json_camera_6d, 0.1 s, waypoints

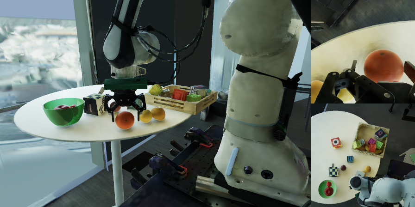R -114 67 737, -1 95 31, -99 2 -11, 88. Camera 325, 0 -95 -31
{"arm": {"position": [-0.114, 0.067, 0.737], "rotation": [0.113, 0.306, -0.945, -0.994, 0.025, -0.111], "gripper": 0.088}}

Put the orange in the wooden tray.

{"arm": {"position": [-0.117, 0.070, 0.743], "rotation": [0.136, 0.304, -0.943, -0.991, 0.047, -0.128], "gripper": 0.088}}
